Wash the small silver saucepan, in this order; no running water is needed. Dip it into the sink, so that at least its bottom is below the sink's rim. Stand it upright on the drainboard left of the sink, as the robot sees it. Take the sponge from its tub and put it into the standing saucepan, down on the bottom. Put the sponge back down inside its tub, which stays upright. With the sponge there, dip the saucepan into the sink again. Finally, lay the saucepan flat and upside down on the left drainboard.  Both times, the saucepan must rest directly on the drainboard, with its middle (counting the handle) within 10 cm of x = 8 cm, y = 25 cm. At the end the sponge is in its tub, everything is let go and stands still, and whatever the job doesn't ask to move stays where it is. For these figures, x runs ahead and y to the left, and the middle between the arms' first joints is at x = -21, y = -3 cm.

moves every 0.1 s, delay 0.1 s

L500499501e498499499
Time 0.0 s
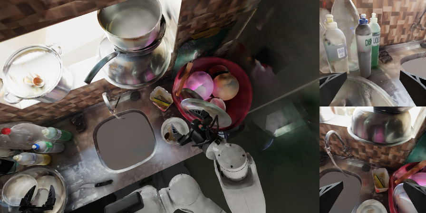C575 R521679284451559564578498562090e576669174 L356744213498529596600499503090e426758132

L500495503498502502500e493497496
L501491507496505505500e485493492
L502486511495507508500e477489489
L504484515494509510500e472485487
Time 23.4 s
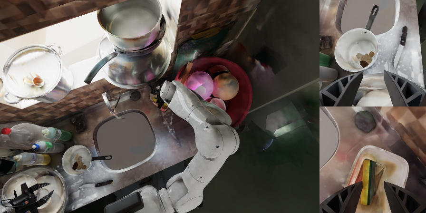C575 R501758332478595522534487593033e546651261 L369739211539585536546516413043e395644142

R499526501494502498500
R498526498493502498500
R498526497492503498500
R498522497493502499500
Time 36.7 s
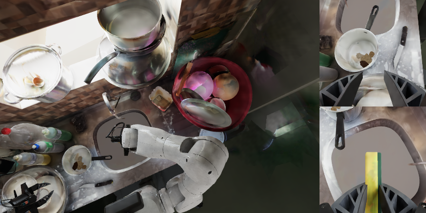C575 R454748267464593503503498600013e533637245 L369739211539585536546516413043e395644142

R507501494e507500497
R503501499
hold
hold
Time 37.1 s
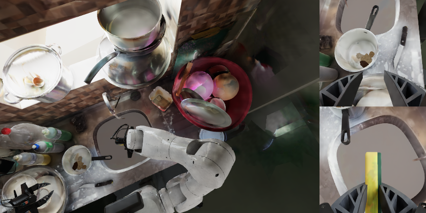C575 R457748265463593501503500600013e537637244 L369739211539585536546516413043e395644142

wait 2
R501499507501500501500e502501501
R502494528503501502500e505503505
R508489556505504502500e510507509
R520488581507506501500e513511514
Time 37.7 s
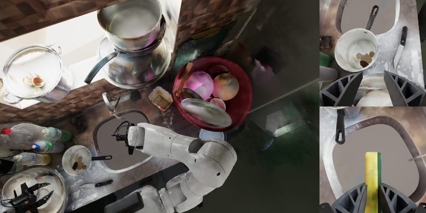C575 R458747272462592504503497600013e539638245 L369739211539585536546516413043e395644142

R539491595507508498500e516513516
R560496598507510494500e517515516
R575501592507511492500e517515514
R580505576505511490500e516514512
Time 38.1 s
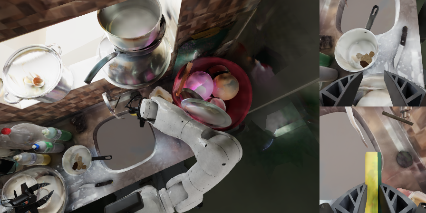C575 R481744313470593519513485598013e546643251 L369739211539585536546516413043e395644142

R573506556503510491500e513512509
R548504533502507494500e508507505
R520502513501503497500e503503502
R504500502
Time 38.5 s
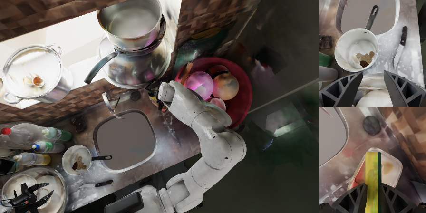C575 R502746328481595524520480596013e550647254 L369739211539585536546516413043e395644142

hold
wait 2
R501507503499502499500
R501514505498504499500
R501523506497506498500
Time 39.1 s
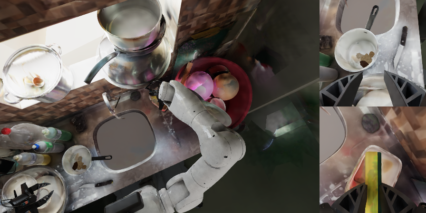C575 R502747329482595523522481596013e549648255 L369739211539585536546516413043e395644142

R500527508497507497500
R500529507496506497500
R500528507496506497500
R501527506498506499500
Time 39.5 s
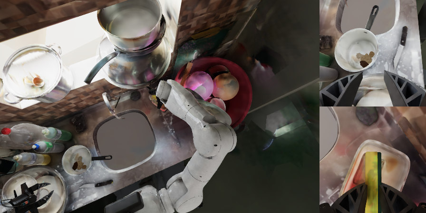C575 R502760332488597519532486594013e544653263 L369739211539585536546516413043e395644142

R500526504499505500500
R500526501499505502500
R500526501500505502500
R500522500500504502500
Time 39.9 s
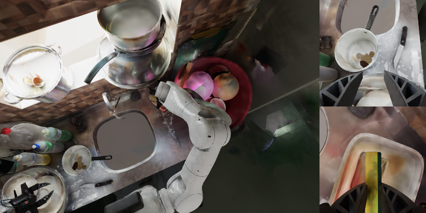C575 R503769333488597520538486592013e543657267 L369739211539585536546516413043e395644142

R499518499499503502500
R500515499
R500513500500502501500
R500507501500502501520
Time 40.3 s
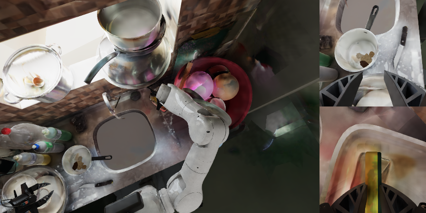C575 R503776333487597520542487590013e543661270 L369739211539585536546516413043e395644142

R499502500500501501520
R499500501500500500512
hold
hold
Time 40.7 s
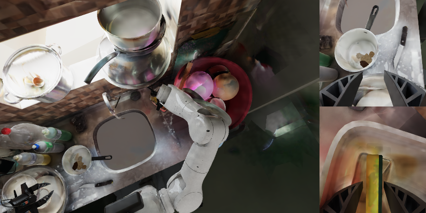C575 R503777333487597520543488590032e543662270 L369739211539585536546516413043e395644142

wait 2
R500493500500499500500
R500487500500498499500
R500478500501496498500
R500474499501495497500
R500472500500495497500
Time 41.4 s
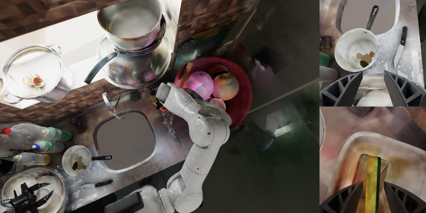C575 R502771333487597519539487591032e543659268 L369739211539585536546516413043e395644142

R500472499500495498500
R501476501501497499520
R501481501501499499520
R502491500500500499511
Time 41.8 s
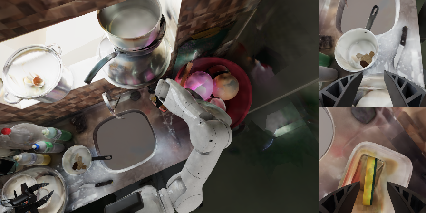C575 R502760333488597519533486593046e543654265 L369739211539585536546516413043e395644142

R501497500
R502500500
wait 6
R499498497500500501500e504499498
R496492487500499504500e514496491
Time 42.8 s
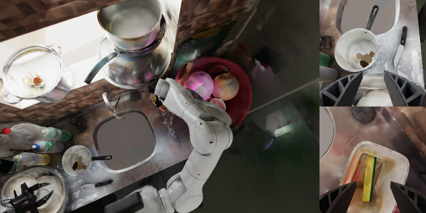C575 R502759332489597519533486593052e544652263 L369739211539585536546516413043e395644142

R490485473500497509500e529494481
R482478459500494513500e541496473
R472473448500491517500e549501468
R463469438501488519500e552508465
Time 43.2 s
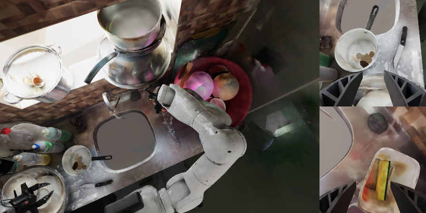C575 R497751321475595519529489595052e555651255 L369739211539585536546516413043e395644142

R457466431503485520500e551516465
R453465426504482519500e547524469
R456467427505481517500e540528475
R462472433506482515500e532528481
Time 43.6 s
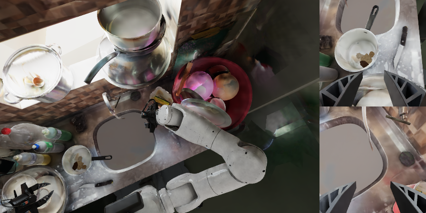C575 R480737293448584514511490599052e574657242 L369739211539585536546516413043e395644142

R471479446506486512500e523524487
R483488465504491507500e513515493
R493495484501496503500e505507498
R498499496
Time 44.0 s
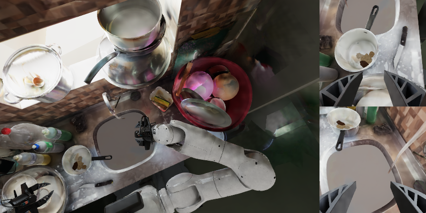C575 R471730276435576510496483599052e582665237 L369739211539585536546516413043e395644142

R499500498
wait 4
R498501499498500502500e501503502
R495503499493503506500e504511505
R491506499486506512500e508523510
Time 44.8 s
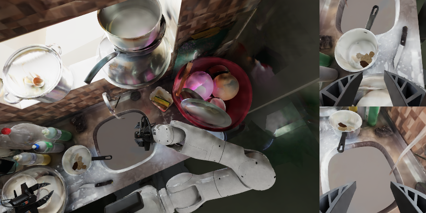C575 R470730275433574508497486599052e583667237 L369739211539585536546516413043e395644142

R487510500479510517500e511536514
R483514500472513520500e511546516
R480519498467515521500e510555516
R478525496463516521500e507563514
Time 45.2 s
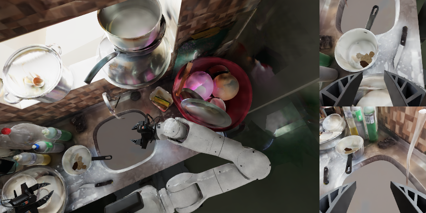C575 R464734274417556498511519597052e587682242 L369739211539585536546516413043e395644142

R476531491460517520500e502568510
R474537485458517517500e497569506
R471541475457514514500e491568503
R470543468457512511500e487566499
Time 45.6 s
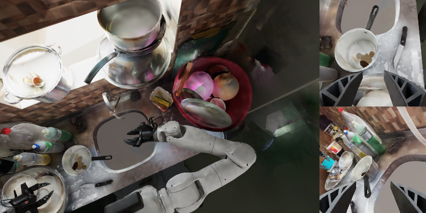C575 R452749268404527496519578560052e586711246 L369739211539585536546516413043e395644142

R469540461460509507500e484560495
R471535456465505504500e482551493
R475528458471503503500e483541493
R481521465478502501500e486529494
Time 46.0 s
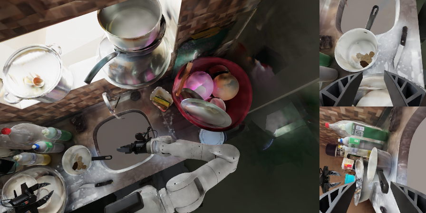C575 R441761254402517495516597517052e581730245 L369739211539585536546516413043e395644142

R488512477487501500500e491518496
R495505491495500500500e496507498
R499503500
R501502502
